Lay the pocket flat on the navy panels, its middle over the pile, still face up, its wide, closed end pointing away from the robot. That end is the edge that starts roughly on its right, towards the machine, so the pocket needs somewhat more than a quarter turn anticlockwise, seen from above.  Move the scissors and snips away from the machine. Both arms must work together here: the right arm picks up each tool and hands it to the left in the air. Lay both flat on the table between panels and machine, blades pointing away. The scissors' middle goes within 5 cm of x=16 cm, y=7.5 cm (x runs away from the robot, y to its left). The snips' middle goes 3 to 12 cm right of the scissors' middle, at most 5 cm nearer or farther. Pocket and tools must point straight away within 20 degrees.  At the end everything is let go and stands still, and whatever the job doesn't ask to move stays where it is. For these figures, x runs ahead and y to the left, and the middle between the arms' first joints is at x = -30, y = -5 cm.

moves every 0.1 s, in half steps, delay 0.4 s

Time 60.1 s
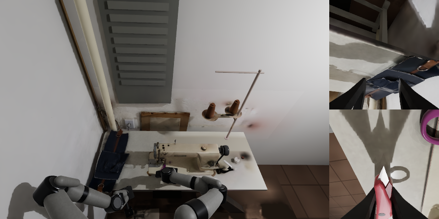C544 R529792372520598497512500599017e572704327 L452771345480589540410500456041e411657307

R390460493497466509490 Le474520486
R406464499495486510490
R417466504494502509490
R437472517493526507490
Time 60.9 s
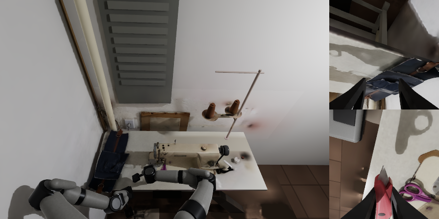C544 R492777369508600499473503596017e558698335 L452771345480590540410500456041e407660305

R453482516485558510490 L525492517499494506500
R454482518484558508490 L561486534498488511500e528540572
R458476527487560506490 L586484544495482518500e555550603
R455466537490562507490 L612482551493480519500
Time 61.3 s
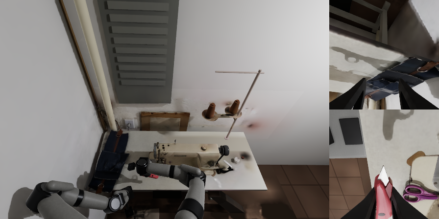C544 R483772374501600491508509599017e548701340 L452771345479590540411499455041e406662305

R453468531488562508490e444498510 L616484553491478523500
R464480519489548505490 L621478557493478522500
R473486513492534505490 L618480552494478520500e645514568
R485498503495514503490e483464499 L590486535495486515500e619498539
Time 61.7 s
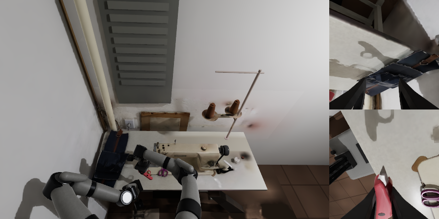C544 R476770378490598482543520588017e538700343 L462767353466588534418490444041e414667317

Re490456499 L567484526498494508500
R496488505 L533492510
R497492507 L515498505e517500503
L506500498e510498501
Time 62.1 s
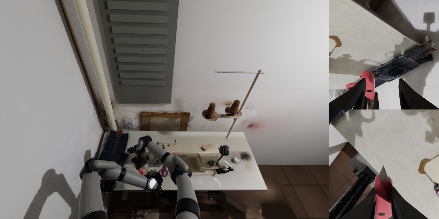C544 R470767381482596480566527570017e531698344 L482763364448582522431475431041e436673334

L507498503
L509498506
L509500503
L506500501
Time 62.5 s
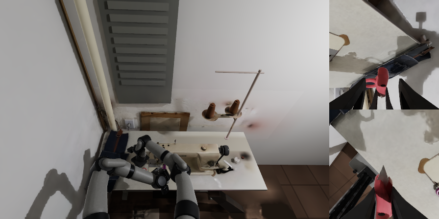C544 R470765382482596481566526570017e530693344 L488762365445581520434473430041e445672335

L506500501
L506500501
hold
hold
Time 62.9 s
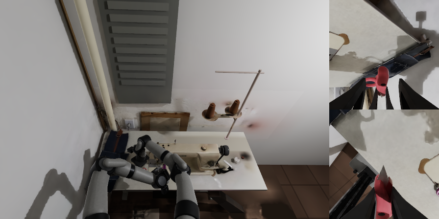C544 R470766382482596481566527570017e530693344 L488762366445581520434473430041e445671335

hold
L492506503
L484512505
L467522515498502501500
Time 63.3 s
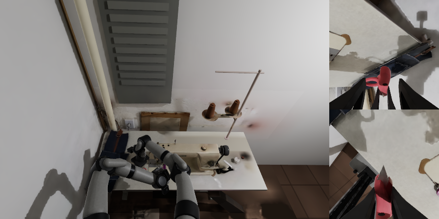C544 R470766382482596481566527570017e530693344 L488762366445581521434473430041e445672335

L453530523497504499500e490486492
L444532527e489482490
L450520526
L473510520
L473508510
L480504506500498500460
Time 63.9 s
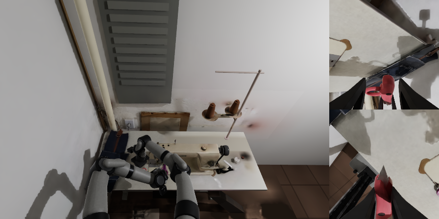C544 R470766382482596481566527570017e530693344 L484767368446582521431471434041e445672335

L482502505500498500460e497490495
L486500504500498500473e499490496
R496494498 L486500504500498500481
R497496499 L487500506502496499481
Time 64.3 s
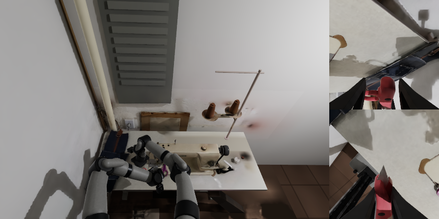C544 R470766382482596481566526570017e530693344 L481769371446582522431472434034e444671335

R498498497 L487500506502496499481
R498496497 L489500505
L491500504
L491500504
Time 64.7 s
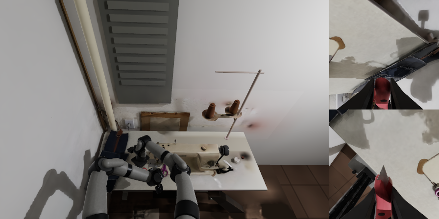C544 R470766383482597482566526570017e530693344 L480769370447582521430472434020e444671335

L491500504
L491500504
L491500504
L492500505
L492500505
R499500498500500500524 L492500505
R499500498500500500524 L492500505
R502492499500500500521 L492500505
R507488507e492462495 L491500501
R510466512e491442494 L493508497e509496499
